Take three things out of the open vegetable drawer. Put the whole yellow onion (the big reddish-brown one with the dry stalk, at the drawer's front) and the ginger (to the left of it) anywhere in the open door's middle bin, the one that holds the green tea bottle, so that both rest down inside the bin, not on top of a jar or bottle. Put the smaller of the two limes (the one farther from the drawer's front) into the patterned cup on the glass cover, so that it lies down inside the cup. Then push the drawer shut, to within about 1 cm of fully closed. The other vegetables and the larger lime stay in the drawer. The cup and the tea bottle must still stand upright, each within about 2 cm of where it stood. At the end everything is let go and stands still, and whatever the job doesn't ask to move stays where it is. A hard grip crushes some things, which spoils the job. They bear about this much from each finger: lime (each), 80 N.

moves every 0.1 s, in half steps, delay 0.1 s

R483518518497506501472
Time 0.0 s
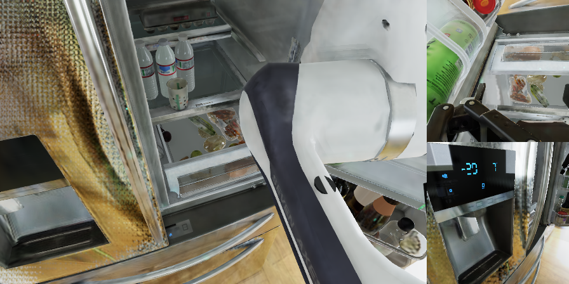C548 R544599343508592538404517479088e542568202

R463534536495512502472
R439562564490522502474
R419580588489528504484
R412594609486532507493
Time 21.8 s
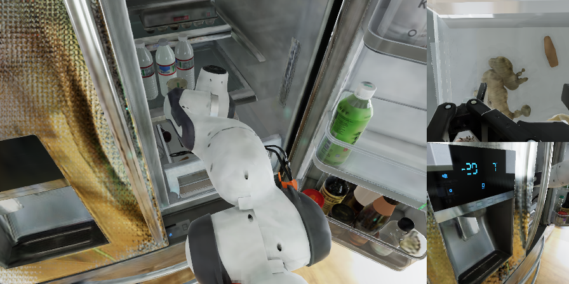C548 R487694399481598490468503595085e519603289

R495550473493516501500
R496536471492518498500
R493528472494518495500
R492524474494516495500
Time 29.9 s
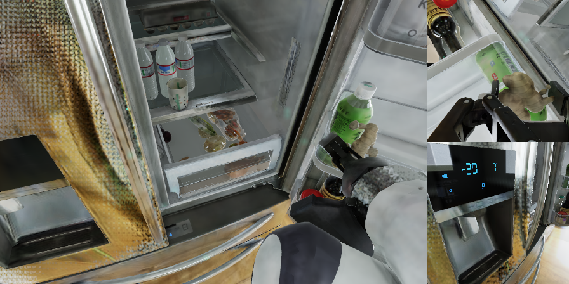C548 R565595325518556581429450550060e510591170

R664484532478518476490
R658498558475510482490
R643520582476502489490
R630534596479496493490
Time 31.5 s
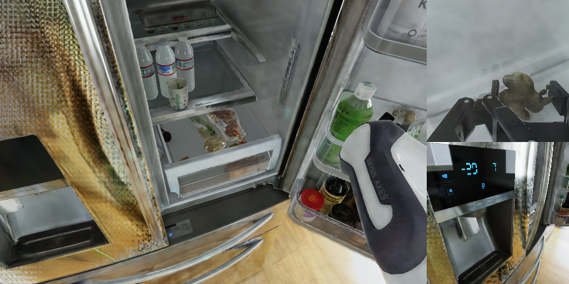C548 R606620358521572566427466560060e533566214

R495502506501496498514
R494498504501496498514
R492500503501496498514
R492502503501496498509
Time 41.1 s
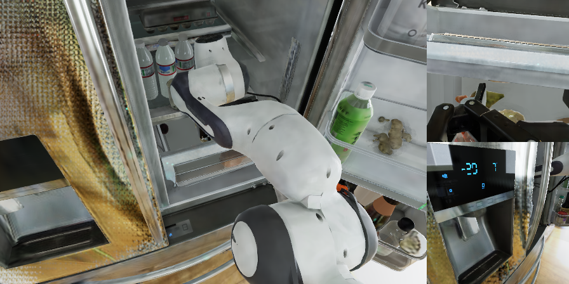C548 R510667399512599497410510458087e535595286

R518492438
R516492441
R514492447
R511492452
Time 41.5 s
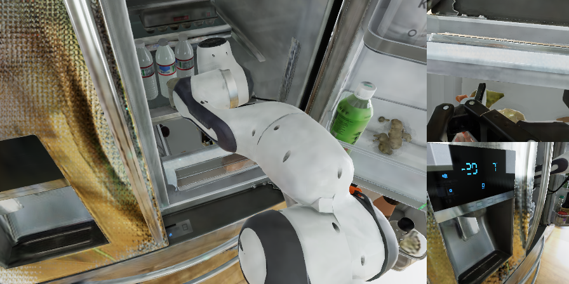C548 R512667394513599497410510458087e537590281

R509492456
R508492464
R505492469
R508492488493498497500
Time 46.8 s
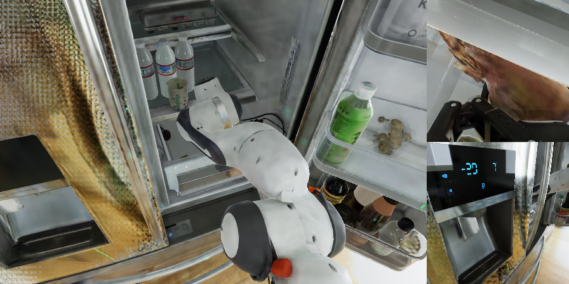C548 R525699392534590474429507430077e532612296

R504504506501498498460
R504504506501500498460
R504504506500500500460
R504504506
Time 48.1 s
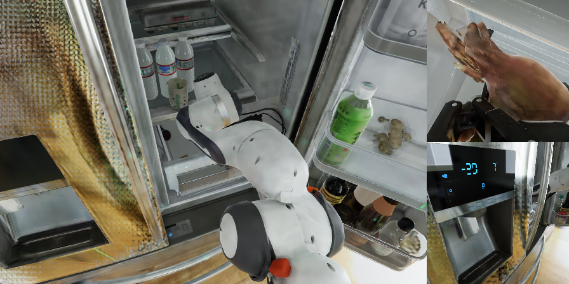C548 R524696398533593482430511429077e532612296

R484470488504502506490
R483474483502502505490
R484474482
R484478482
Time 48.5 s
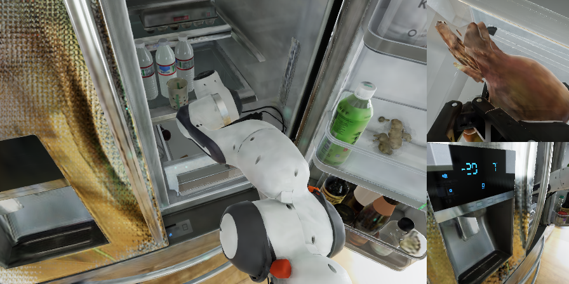C548 R523695399532593484430512429077e532611296

R487486481
R493498481
R496508485
R498514490
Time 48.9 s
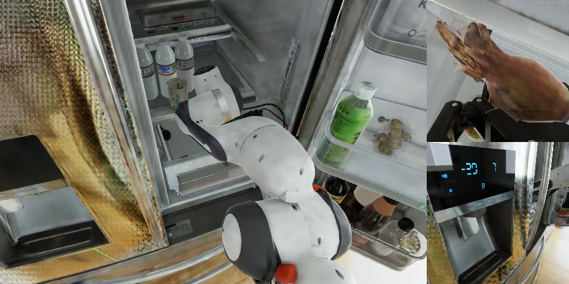C548 R522691398530594485430511430077e532608294

R499512493
R501508494
hold
hold
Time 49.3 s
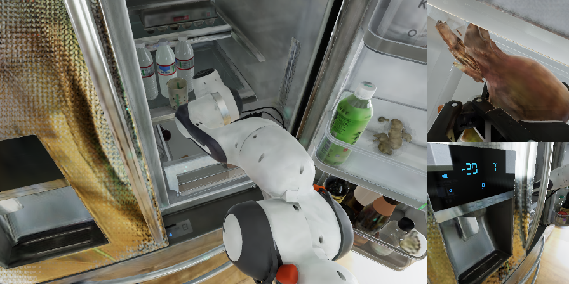C548 R522693396530594483429510430077e533607294

R500494504
R500494504
R499494506
R500496504
R500496504
R498496504
R498496504
R498498504
hold
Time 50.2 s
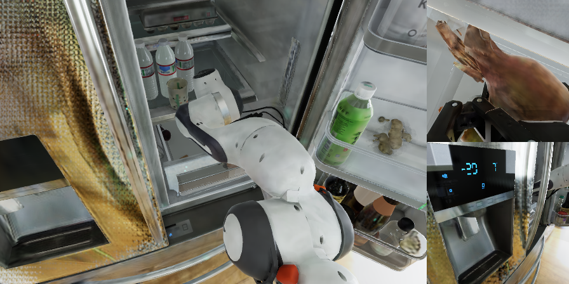C548 R522693397530594484429511430077e533607294

hold
hold
hold
hold
hold
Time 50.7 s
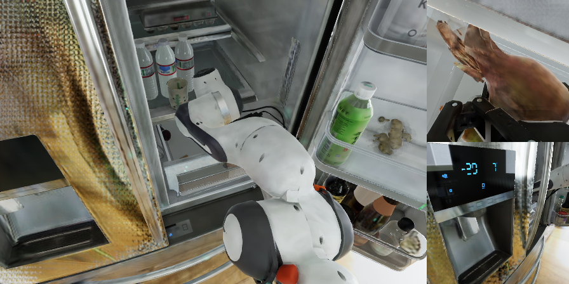C548 R522692397530594483429511430077e533607294

hold
hold
hold
hold
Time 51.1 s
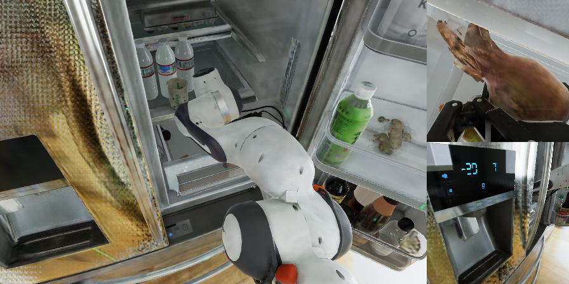C548 R521692397530594483429510430077e532608294

hold
R491486515505496504490
R479472532508492506490
R466446544515490509490
R458428553520490514490
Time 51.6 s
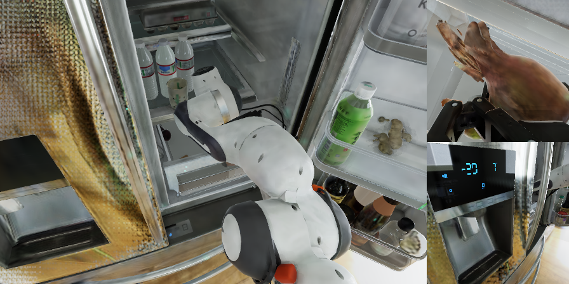C548 R520690399529595486431511429077e532608294

R456408543525492514490
R459394532526494514490
R468382507529496513490
R476374485530500512490
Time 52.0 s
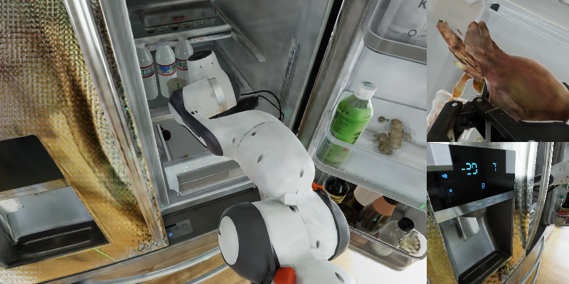C548 R513676406524597498432516428077e531603291

R491378454531504510490
R502384428529508509490
R514392398532512508490
R524398377533516504490
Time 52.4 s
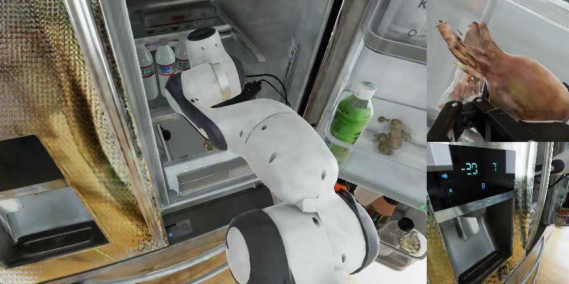C548 R511656404517598513431521431077e533589279

R537402349536520503490
R546404330538522500490
R557410315540524499490
R566416306541526497490
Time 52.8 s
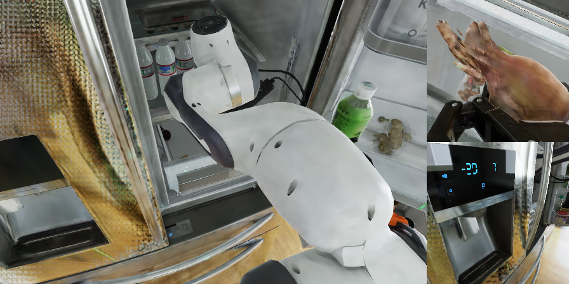C548 R512638389514595528426529440076e533573254

R576428308541528497490
R583436316541528497490
R591440322544528496490
R595442328544528496490
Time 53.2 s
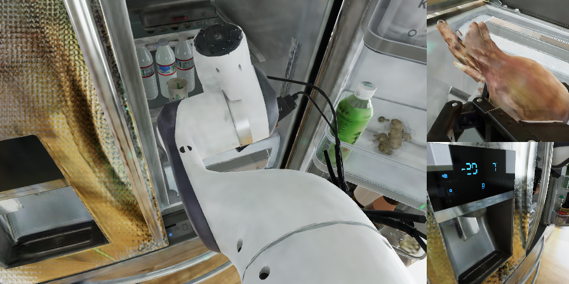C548 R520623367518588543421539453076e526567221

R598444336543526498490
R600446346543524498490
R613446356545524499490
R622446365547522500490
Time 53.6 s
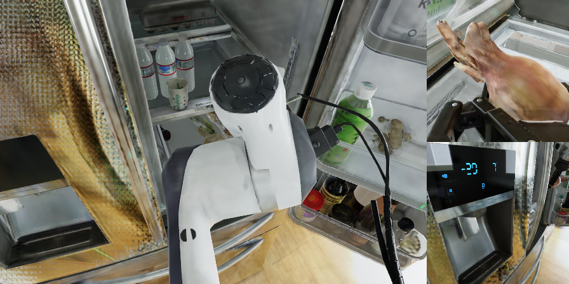C548 R533610347525579557418548470076e521574192

R636448378546520501490
R646448389547518500490
R656452411543518498490
R664456431541518497490
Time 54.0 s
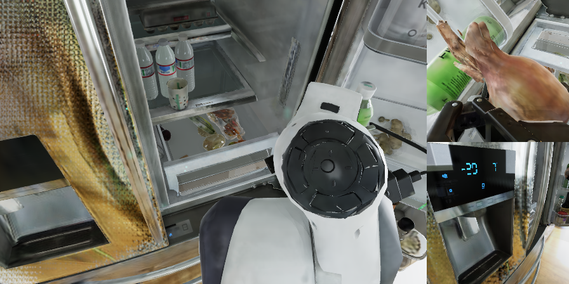C548 R553598332529566570414550488076e519584174

R669464459539520496490
R668470481537520497490
R665482510531522499490
R661490533528524502490
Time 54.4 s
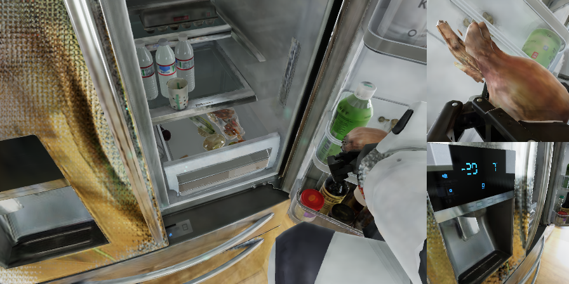C548 R577589327535552578413549506076e519587171

R654504558525526507490
R648514575522528510490
R632528581519530516490
R618536579515532520490
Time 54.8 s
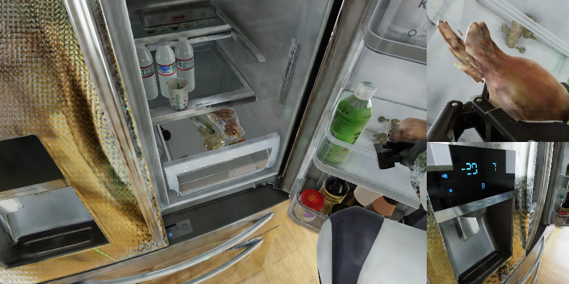C548 R598590333542545579412543522076e520579182

R602552569512534527490
R589560559510534531490
R575568548506534536490
R567572540500536538490
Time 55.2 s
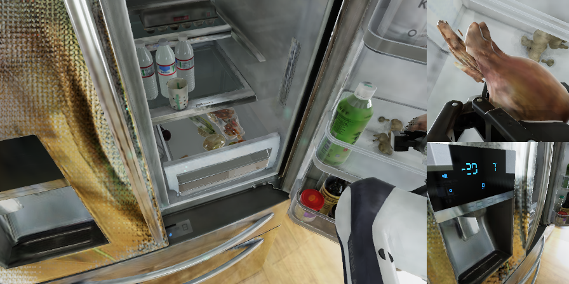C548 R611598342547550573412529536076e523571197

R560576532497536540490
R556580526492534540490
R550576521491532538490
R545572517492528536490
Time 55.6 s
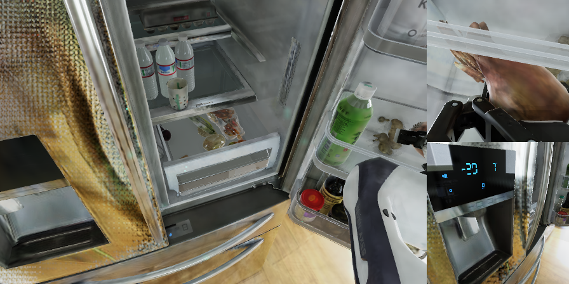C548 R619609345546562563414514549076e526567208

R536558512494524528490
R527548508496520522490
R518530504498514514490
R508520502500510509490
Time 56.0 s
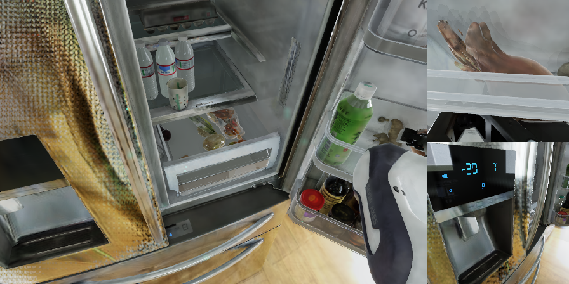C548 R623616347544570557417507556076e529566215

R505510498502508505514
R502508496503508503511
R501508494503506503511
R501508494501506503507
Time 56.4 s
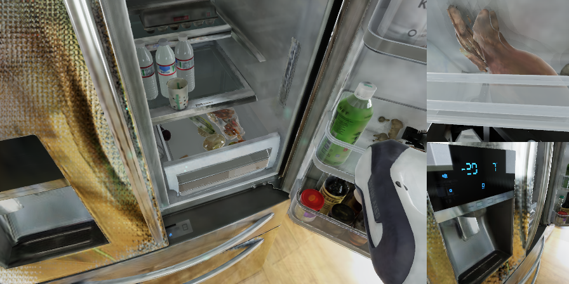C548 R624616348543570556418505557088e530566216

R501512494
R501512494
R498512495
R498512495
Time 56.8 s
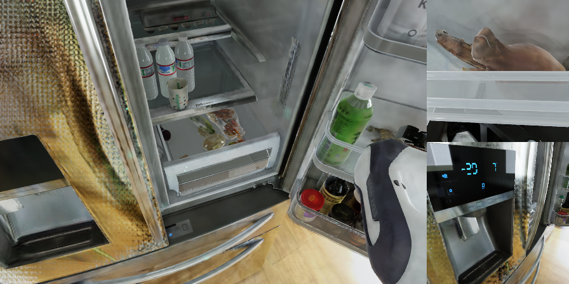C548 R624616348544570556419504558087e529566216

R498510495
R501508494
R501506494
R503506495
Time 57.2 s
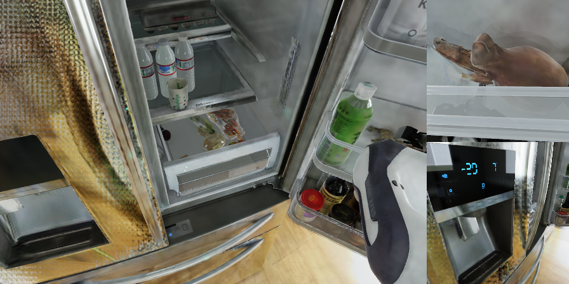C548 R624617348544571556419504559087e529566217

R503504495
R503502495
R502502496
R502500496
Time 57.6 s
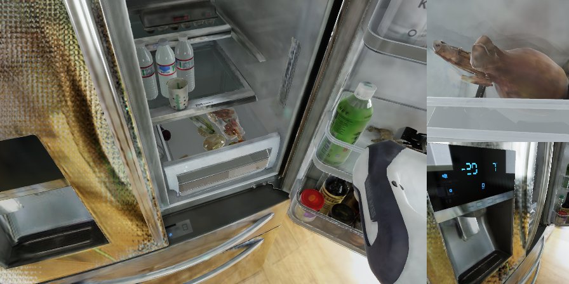C548 R624618347544571555419504559087e529566216

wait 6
R493486492503498499500
R483474485506496496500
R471460478507494494500
R457448474510492493500
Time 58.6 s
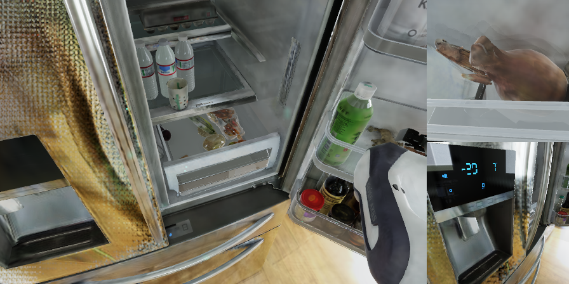C548 R624616345545570556419505559087e527567214

R441438470511490494500
R429430467516488494500
R414424462516486494500
R401420456514482493500
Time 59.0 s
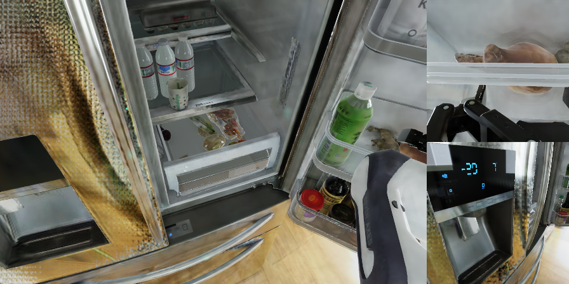C548 R618607340545565561418505556087e522569205

R378420445509478495500
R358424436503474497500
R337450433496468498500
R324476434492464498500
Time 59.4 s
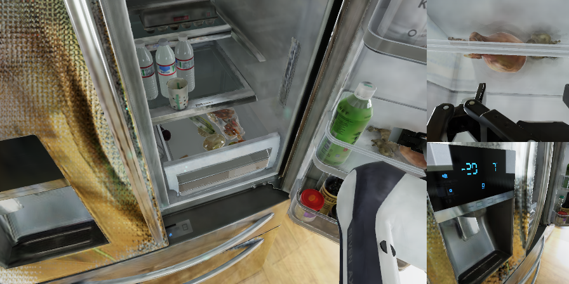C548 R601597332541562567413506548087e517576190

R317520448487462499500
R315552461485460500500
R320582485483460499500
R327598501480460500500
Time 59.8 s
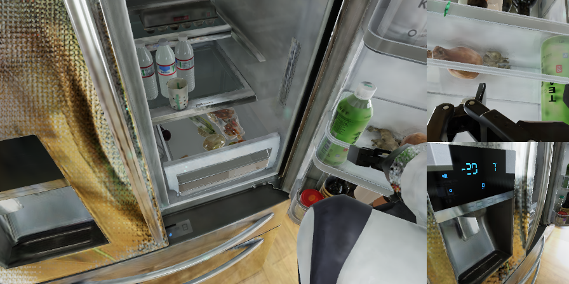C548 R577602326529566569405510531087e515584175

R339612520480462500494
R349618531479462501494
R357620546481462502488
R364620560481462502494
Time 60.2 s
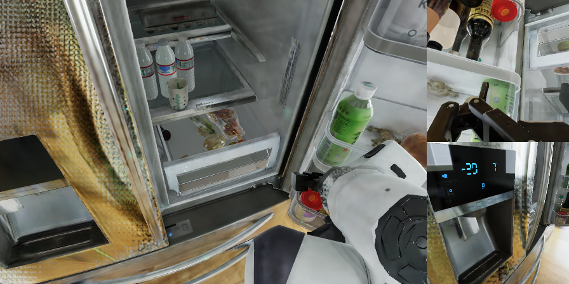C548 R555621328517574566401512512081e521586171

R372622577483462503488
R377626589483462503494
R384628603482462505488
R389630612482462505492
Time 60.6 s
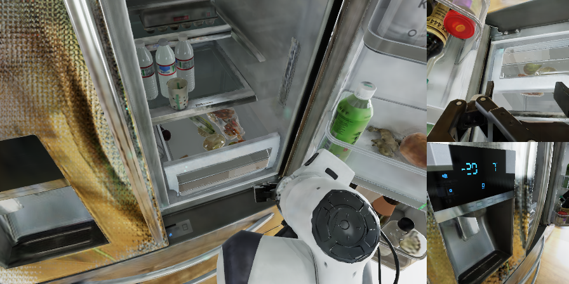C548 R538640336504579561401511493068e529578181

R394628625481464507488
R399624636481464507494
R404610654482468509494
R407600668483470508500
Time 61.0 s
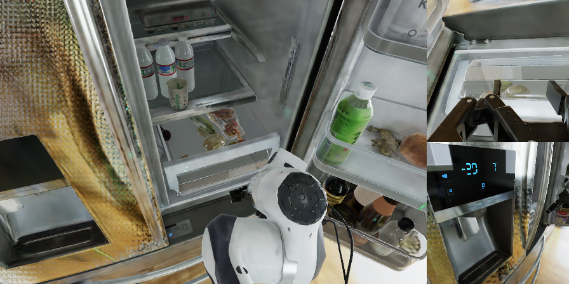C548 R525659348492584553403507475056e534569205

R419568665488478508500
R429540659492484507500
R445514633497490507500
R455498607497494505500
